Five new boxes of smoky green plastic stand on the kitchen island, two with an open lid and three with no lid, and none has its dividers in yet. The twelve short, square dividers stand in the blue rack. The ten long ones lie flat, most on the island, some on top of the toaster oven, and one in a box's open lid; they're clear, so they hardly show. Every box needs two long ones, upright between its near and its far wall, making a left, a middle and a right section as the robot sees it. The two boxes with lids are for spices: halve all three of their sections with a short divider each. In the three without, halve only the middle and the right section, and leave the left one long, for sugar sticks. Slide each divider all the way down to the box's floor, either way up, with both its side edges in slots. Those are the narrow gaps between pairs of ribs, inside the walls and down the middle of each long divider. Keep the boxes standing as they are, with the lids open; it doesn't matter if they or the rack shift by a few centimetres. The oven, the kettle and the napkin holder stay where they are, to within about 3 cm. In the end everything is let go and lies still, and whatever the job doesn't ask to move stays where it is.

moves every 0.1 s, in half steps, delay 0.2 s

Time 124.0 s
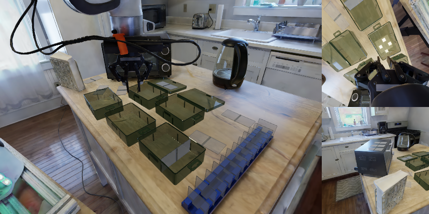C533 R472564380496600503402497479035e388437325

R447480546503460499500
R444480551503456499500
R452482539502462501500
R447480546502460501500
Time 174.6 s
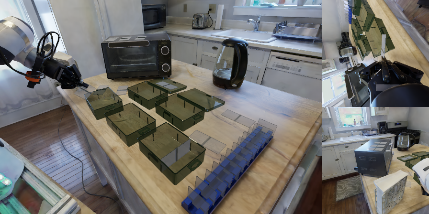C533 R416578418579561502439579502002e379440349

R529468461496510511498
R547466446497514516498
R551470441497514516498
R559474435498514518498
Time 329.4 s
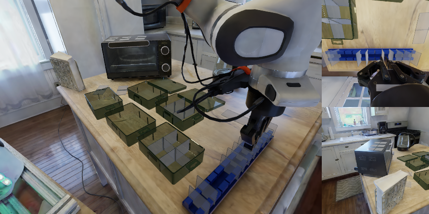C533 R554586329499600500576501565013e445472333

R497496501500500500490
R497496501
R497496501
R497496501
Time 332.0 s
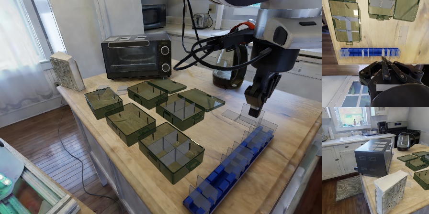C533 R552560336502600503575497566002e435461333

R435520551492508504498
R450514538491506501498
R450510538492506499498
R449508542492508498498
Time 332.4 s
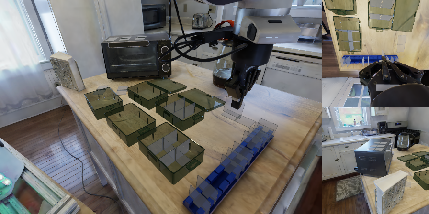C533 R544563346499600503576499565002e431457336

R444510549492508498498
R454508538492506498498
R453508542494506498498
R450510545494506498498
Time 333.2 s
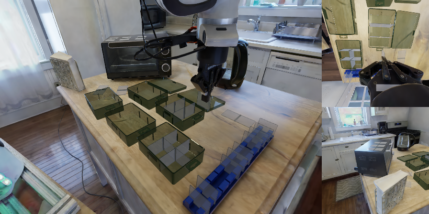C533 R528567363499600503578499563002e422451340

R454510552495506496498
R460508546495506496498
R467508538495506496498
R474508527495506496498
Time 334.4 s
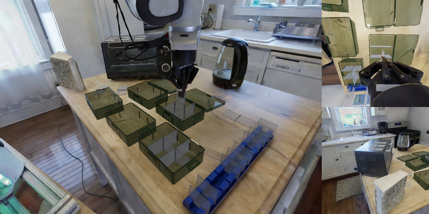C533 R514572380499600503579499561002e416448343

R501498504495504496498
R504496499495502496498
R507494498495502496498
R509494497495502496498
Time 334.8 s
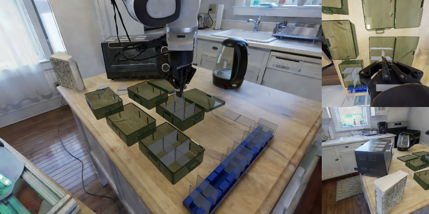C533 R513573381499600502580499561002e416448344

R509494497494504498498
R509496497494504498498
R509496499
R508496501
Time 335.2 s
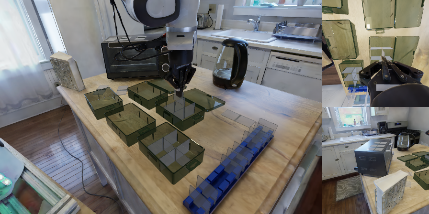C533 R513573381500600501580499560002e415448344

R508498501
R506498500
R506500500
hold
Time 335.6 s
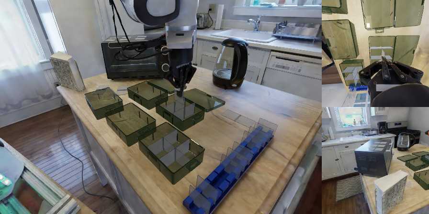C533 R513572381501600500580499559002e415448344

hold
hold
R500504500
R500504500
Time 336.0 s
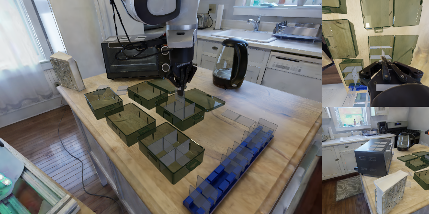C533 R514572381501600500581499559002e415448344

R500504500
hold
hold
hold
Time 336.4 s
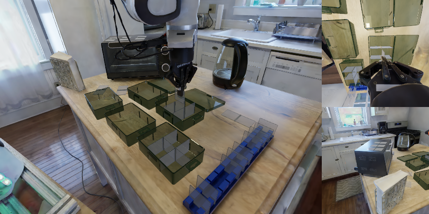C533 R514572381501600500581500559002e416448344

hold
hold
hold
R500502500502496501498
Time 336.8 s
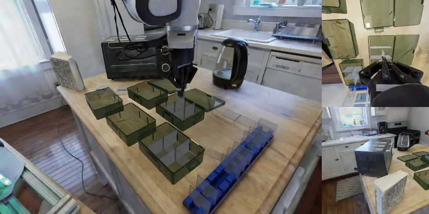C533 R514572381500600500581500559002e416449344

R499506502
R499506502
R499504502
hold
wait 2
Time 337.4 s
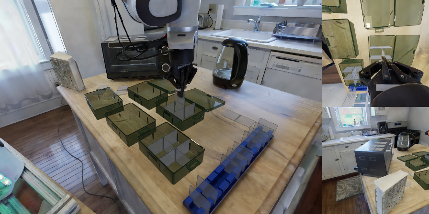C533 R514573381500600500580500560002e416449344

R499504502
R499506502
R499508502
R501508504
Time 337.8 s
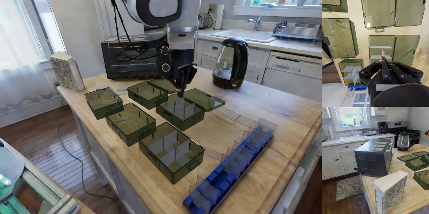C533 R514573381500600500579500561002e416449344

R501508504
R501508504
R503508505
R503508505
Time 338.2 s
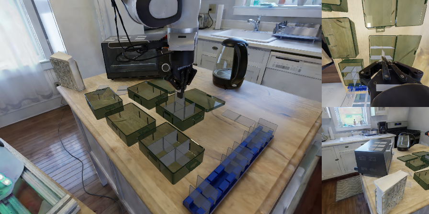C533 R514574380499600499579501561002e417449344

R503508505
R504508506
R504508506
R504508506
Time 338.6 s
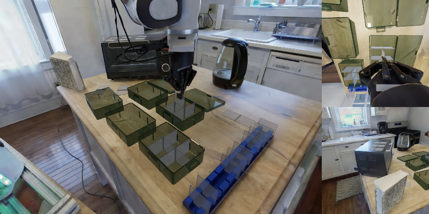C533 R513575380499600499579502561002e417449344

R504508506
R504508506
R504506506
R504504506
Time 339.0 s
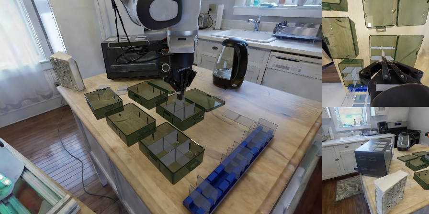C533 R513575380499600499579502561002e417450345

R504504506
R504502506
R503504505
hold
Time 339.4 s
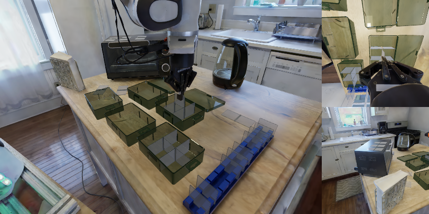C533 R514576381499600500579501561002e418450345

hold
hold
hold
R496500499
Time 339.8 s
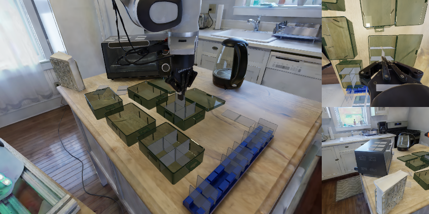C533 R514576381500600501580500561002e418450345

R496500499
R496500499
R496498499
R496498499
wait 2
R498494499
R498490499
R498490499
R498490499
R498492499
R498492499
R496494499
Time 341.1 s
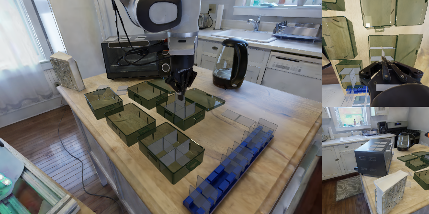C533 R514576381500600501580499561002e418450345

R496496499
R496498499
R496500499
R496500499
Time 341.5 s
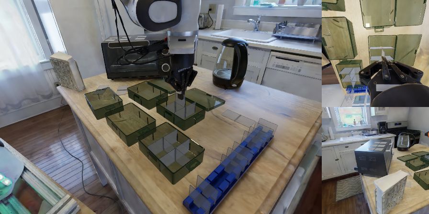C533 R514575381501600501580499561002e417450345

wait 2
R498496499
R500494500
R500494500
R500496500
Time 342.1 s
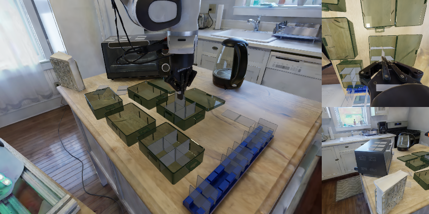C533 R514575381500600501580500561002e417449344

hold
hold
R503496499
R503494499
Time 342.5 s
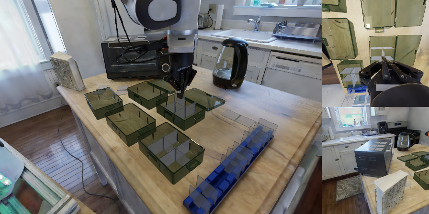C533 R514574381500600501579500561002e417449344

R503490499
R503488499
R503488499
R503488497
R503492497
R505494497
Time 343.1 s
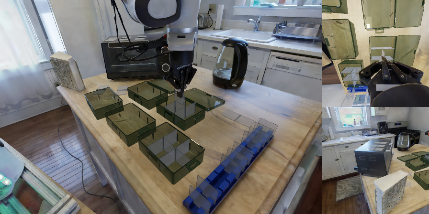C533 R513573381500600501579499561002e416449344

R505498497
R505498497
R505500497
R505500497
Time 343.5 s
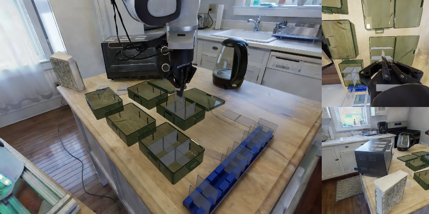C533 R513572381500600501579499561002e416448344

R505500497
R505500497
R505500497
R505500497
R505500497
R504500499
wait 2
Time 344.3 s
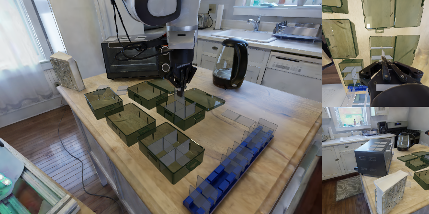C533 R514572381500600501579500561002e416448344

hold
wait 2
R505506504498496499498
R508510507498492499498
R508510507500494500498
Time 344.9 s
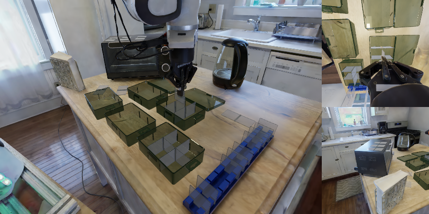C533 R514572381500600500579500561002e416448344

R507510504
R506508502
R506506502
R506504502
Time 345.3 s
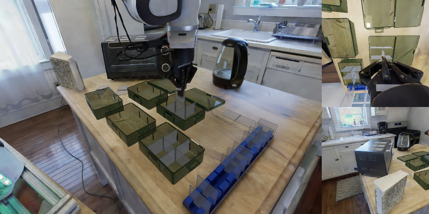C533 R514573382500600500579500562002e416449344

R506504502
R504504501
R502504501
hold
hold
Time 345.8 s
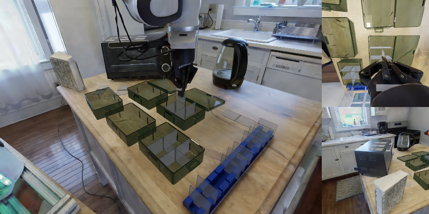C533 R515573382500600500578500563002e417449345

hold
hold
R499500504
R498500506
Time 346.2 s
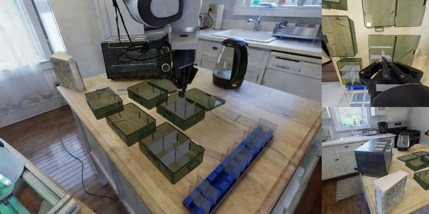C533 R515573381500600500577500563002e417449345

R499500504
R499500504
hold
R499502502
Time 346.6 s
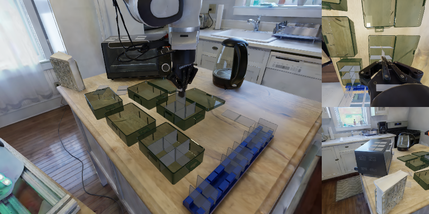C533 R515573381500600500578500563002e417449345

R500504500
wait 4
R500504500
R502506501
R502506501
R502504501
hold
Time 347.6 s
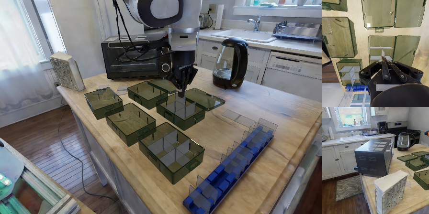C533 R515574382500600500578500563002e417450345

hold
R500502500
hold
R498506499
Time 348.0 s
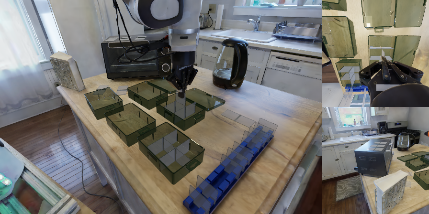C533 R515574382500600500578500563002e418450345

R498506499
R498508499
R498506499
R498506499
R498506499
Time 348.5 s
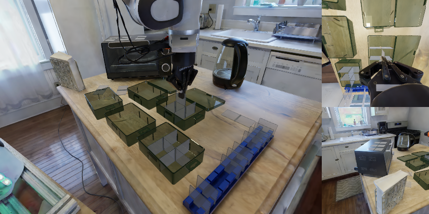C533 R515575382500600500578500563002e418450345

R498506499
R498506499
R496504499
hold
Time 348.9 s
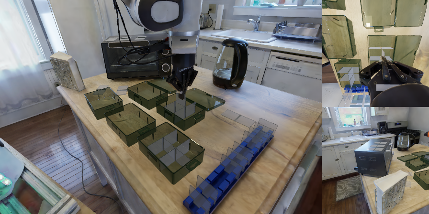C533 R515576382500600500578500563002e418450345

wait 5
R498502499
R498504499
R498506499
R500508500
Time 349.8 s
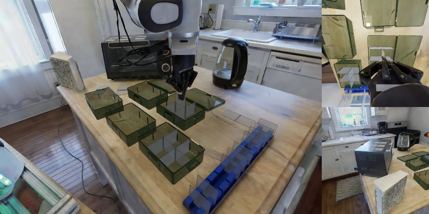C533 R515577382500600500578500563002e418450345

R500508500
R500510500
R502510501
R502510501
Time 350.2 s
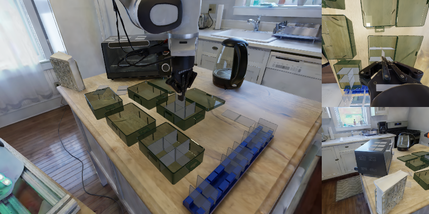C533 R515577382500600501578500563002e419451346

R502510501
R502512501
R502512501
R502514501
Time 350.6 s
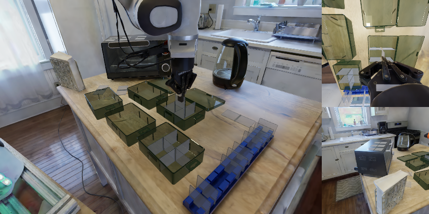C533 R515579382500600501578500563002e419451346

R504514499
R504514499
R504514501
R502514501
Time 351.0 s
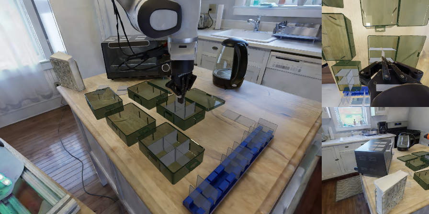C533 R515580382500600501578500563002e420451346

R502514501
R502514501
R502512501
R504510501
